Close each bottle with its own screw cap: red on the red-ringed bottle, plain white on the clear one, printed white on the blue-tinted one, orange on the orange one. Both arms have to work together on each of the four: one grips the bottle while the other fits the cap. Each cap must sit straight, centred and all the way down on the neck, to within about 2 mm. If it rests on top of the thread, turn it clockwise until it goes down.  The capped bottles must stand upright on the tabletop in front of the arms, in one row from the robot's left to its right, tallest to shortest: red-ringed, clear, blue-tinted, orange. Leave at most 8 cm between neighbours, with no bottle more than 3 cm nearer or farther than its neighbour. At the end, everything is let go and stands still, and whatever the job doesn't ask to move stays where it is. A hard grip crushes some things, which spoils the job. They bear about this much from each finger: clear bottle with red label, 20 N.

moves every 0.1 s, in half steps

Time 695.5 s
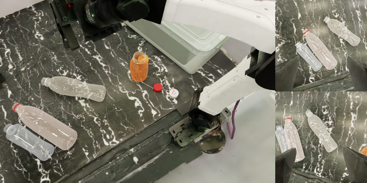C562 R466611348436565541570528566087 L420605311486565574591479535087

L518512502506504501500
L537526502511508505500
L577552508525514509500
L609558518542518512500
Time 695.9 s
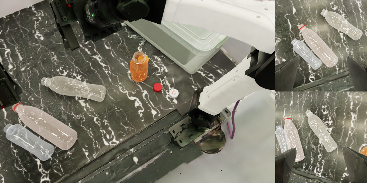C562 R466611348436565541570528566087 L428615309491566575595483527087

L626558536556518511500
L629548554565514510500
L622532576568508504500
L622520585569506503500
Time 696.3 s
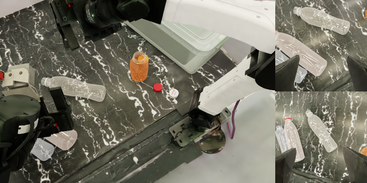C562 R466611348436565541570528566087 L450632311500551586599488507087

L620510595566506501500
L620506595562506499500
L621500601560508497500
L626496604559510496500
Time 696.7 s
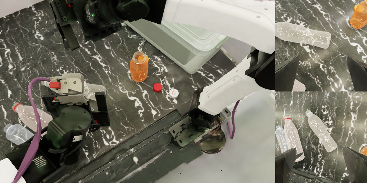C562 R466611348436565541570528566087 L468645323505535594600494497087

L631496607557512495500
L636494610557514495500
L642480616557516491500
L647468620558518489500
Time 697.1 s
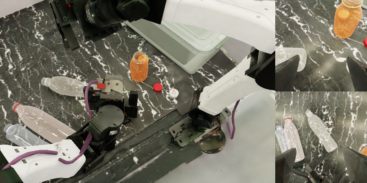C562 R466611348436565541570528566087 L486658338511520597599502488087

L619464604550514488500
L592468590540512489500
L556466561530510490500
L534464547522506490500
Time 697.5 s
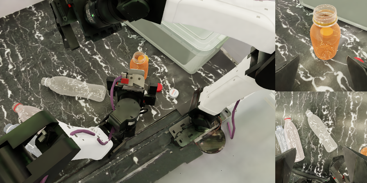C562 R466611348436565540570528566087 L499661349517507598598502483087

L520464529517504492500
L514464523514502492500
L513466517511502493500
L513470513509502494500
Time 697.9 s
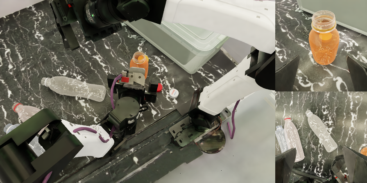C562 R466611348436565541570528566087 L500660351517504598598501482087

L513472513509502494500
L511474512509502494500
L510476511508502495500
L505486508505502496500
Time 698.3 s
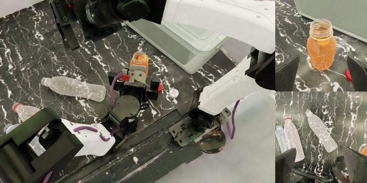C562 R466611348436565540570528566087 L501657352518501598598499482087

L502496504
hold
hold
hold
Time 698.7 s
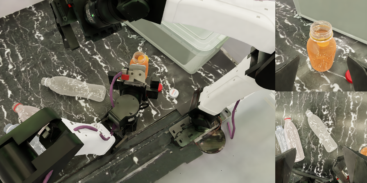C562 R466611348436565540570528566087 L501656353519500598598499481087

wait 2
L499506506
L497512512
L498526529
L500536542
L502536546
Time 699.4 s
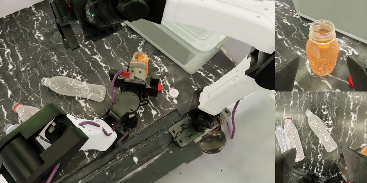C562 R466611348436565540570528566087 L501660357518500598598499482087

L504534540
L505520526
L506512518
L505506508
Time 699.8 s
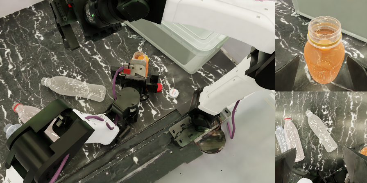C562 R466611348436565540570528566087 L502664362518500598598499482087

L502502504
L499504502499500502493
L499504502499500502493
L499504502499500502486
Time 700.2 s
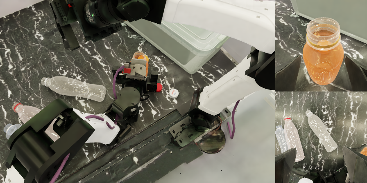C562 R466611348436565540570528566087 L502664362519499598598499481080

L497504501499500502486
L497506501499500502486
L497506501499500502486
L498506499499500502486
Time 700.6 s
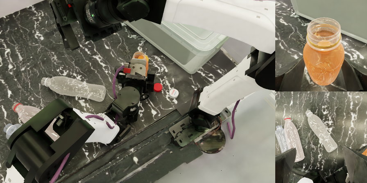C562 R466611348436565540570528566087 L502664362519500598598499481061

L498504499499500502486
L499502497499500502486
L501502498499500502493
L501502498499500502493
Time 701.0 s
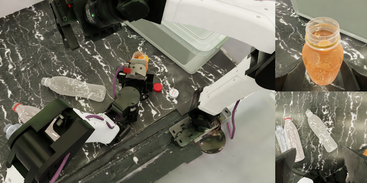C562 R466611348436565540570528566087 L502664363519500598598499481058

L498502499499498502493
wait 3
R503512511500492493500 L498492499
R507524523501484487500 L498480499
R514552549502466471488 L489458491
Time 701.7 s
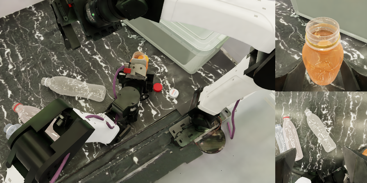C562 R467613350436567538568526568085 L502664363519500598598500481058

R522576568503450457488 L480438483
R527590573502436447484 L454448460
R529588570502424444491 L435460438
R540576558501418449489 L439470443506500494490
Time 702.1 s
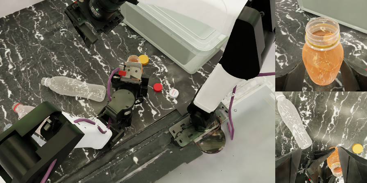C562 R471627363449582526560512579069 L497663357519505598598503481058

R553572552503416450494 L451472458509500489490
R575574539501416449493 L472464480510500487490
R590574533502416447500 L483462489509500489490
R605576525500418446500 L492462495508500491490
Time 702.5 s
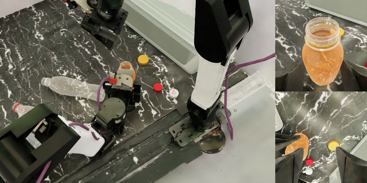C562 R480641372466594509531501595060 L491664353518504598598503482058

R617576521500418446500 L495462497507500493490
R623584515500424446500 L495462497507500493490
R629594509498428442500 L495462497507500493490
R601590508498444454500 L497464498507500493490
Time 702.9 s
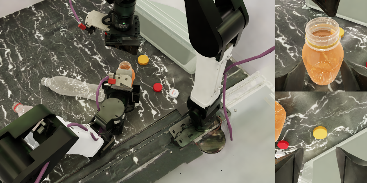C562 R498655374490600500493499600060 L491662352518503598598502482058

R570580508499458467500 L497468501507500493490
R539558510502474482500 L500480500504500493490
R517538511503484492500 L500494500
R507520511502492497500
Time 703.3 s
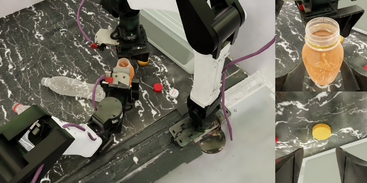C562 R503664375499600499480501598060 L491658352518500598598500482058

R506510509 L503504499
R510508504 L503504499
R513506498 L500504500
R512506496499498494500 L502504501
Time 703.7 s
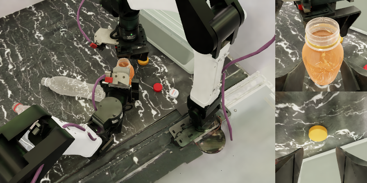C562 R503664376498600500479500598060 L491659352518500598598500482058

R514506497497500493500 L500504500
R512504496497500493500 L500504500
R509502496 L500504500
R508500495 L500504500
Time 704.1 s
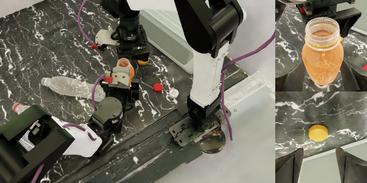C562 R503665376500600500479500598060 L491659352518500598598499482058

R505498496 L500504500
R502498497 L500504500
L500504500
L500504500
L500504500
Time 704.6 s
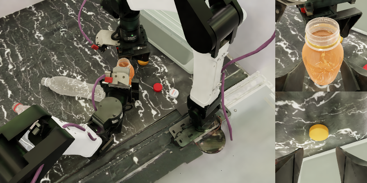C562 R504665376501600499479501598060 L491659352518500598598499482058

L500504500
L500504500
L500504500
hold
R499506502 L500504500
R500512500
R500530500
R503546499
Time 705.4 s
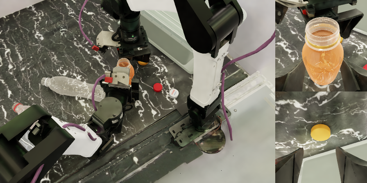C562 R505666375502600498479502598060 L491659352518500598598499482058

R502552501
R497550505
R493538507504500505500
R493530507504500505500
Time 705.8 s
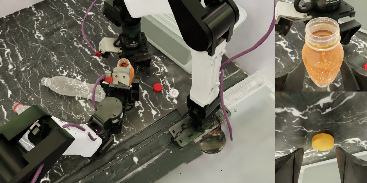C562 R506673374502600498479503598060 L491659352518501598598500482058

R494518506
R494514506
R495510504503500502494
R495510504502500501494
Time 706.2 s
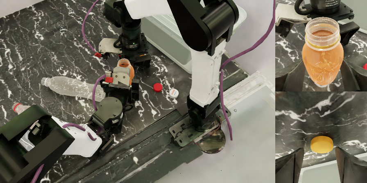C562 R505673375502600498479502598057 L491659352518501598598500482058

R496510502502500501488
R496508502501500503488
R496506502501500503488
R496504502502500501488
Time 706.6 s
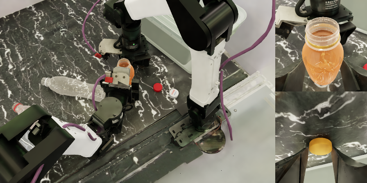C562 R505674375501600499479501598041 L491659352518501598598500482058

R497502501502500501488
R500502500500500500488
R500502500500500500488
R500502500500500500494
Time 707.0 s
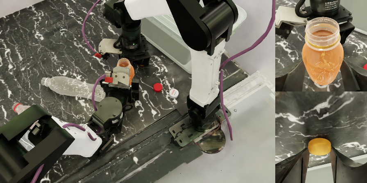C562 R505674375501600499479501598038 L491659352518500598598499482058

R500502500500500500494
R500502500500500500494
R500502500500500500504
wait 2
R500492500
R500484500
R497462501
R497440501
R482416506501504506500
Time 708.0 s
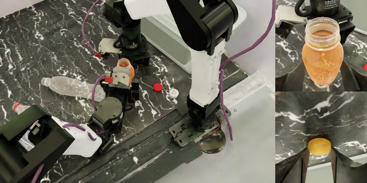C562 R505673375502600498479502598038 L491659352518500598598499482058

R468396513504508509500
R451384519505514515500 L508496510502504508490
R440380517503520518500 L516492519503508514490
R432382512501524522500 L525478546507516530490
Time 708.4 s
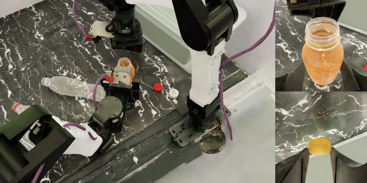C562 R499662380497600503483496599039 L491659353519500598598501481058

R427388504496524521500 L533466568510524544490
R428400498492526521500 L514462584512528552490
R431408497490526520500 L493468587513530555490
R432408496490528520500 L461486577509526550490
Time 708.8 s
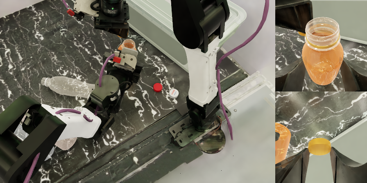C562 R486646385485599507496492600039 L491650367528496596594521474057

R430402494492528521500 L445496569506524544490
R430400485495532527500 L435498556503522537490
R430402473494538532500 L435492552504522531490
R440410453495544539500 L432484545505522526490
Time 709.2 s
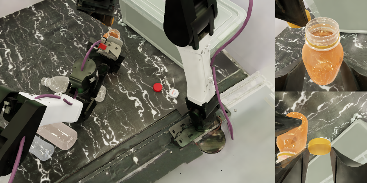C562 R475634387475596511511492599039 L477651377533500594588536469057

R440414444496548545500 L431472542507522523490
R442428443498550548500 L428468536510522522490
R441428440502552550500 L422458534511520521490
R455450444497538538500 L416448533516514517490
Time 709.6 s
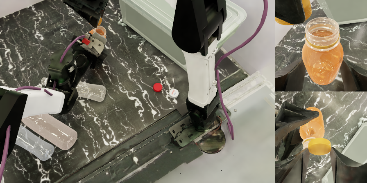C562 R469630382463591518531494595039 L467652381541503591582544462057

R460468470500526531500 L419444528515512514490
R467474501504518524500 L458448514513516513490
R478476510506512518500 L490450505511516509490
R483466508507508516500 L513450501510516506490
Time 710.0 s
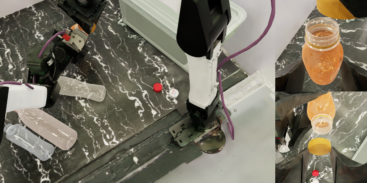C562 R464631377458589519540499592039 L452651385542503591579549463057

R486464508508506514500 L517450499510512504490
R491466506507504511500 L514450500508508503490
R492468505505504510500 L512452500508506503490
R494468506505504510500 L511452502509506501490
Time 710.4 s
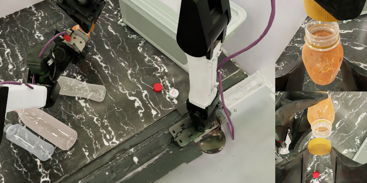C562 R463630377457588519540500591039 L453651385544503590577550460057

R495468504505504510500 L508450503509506501490
R495468504506502509500 L509450501509504501490
R495470504506502509500 L506456501507504500490
R496472502505500508500 L504472500
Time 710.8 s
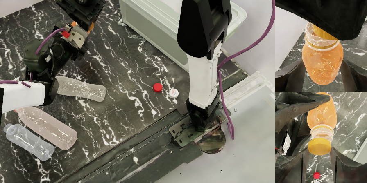C562 R463629377456587520542500591039 L454645386546500589576552461057

R498474503506500506500 L500494500
R496484502
R496492502 L498508499
R499496502 L498508499
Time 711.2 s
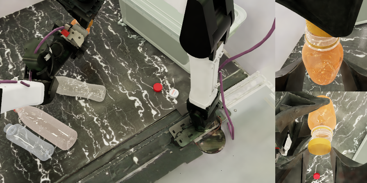C562 R463627377454586522542499591039 L454644386547500589576552460057

L498508499
L498508499
L498508499
L498508499
L500508500
L500508500
L500508500
L498506499
L498506499
L498506499
L500506500
L500506500
R498500503 L500506500
R496498507 L498506499
R495498508 L498506499
R496506507 L498506499
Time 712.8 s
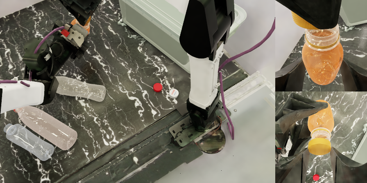C562 R462623378452584524542498591039 L454644386547500589576552460057

R500518504497500493500 L500506500
R501526503495500492500 L500506500
R502528501495500492500 L500506500
R502528501495500492500 L498506499
R499532502495500492500 L498506499
R498536503495500492500 L498506499
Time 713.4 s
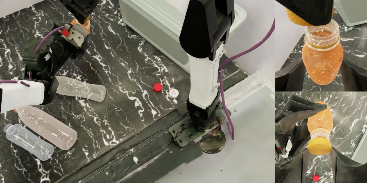C562 R461623379451584525542498591039 L454644386547500589576552460057

R495538504495500492500 L500506500
R492540505494500494500 L501506498
R492540505496500495500 L500504500
R490540505496500495500 L500504500
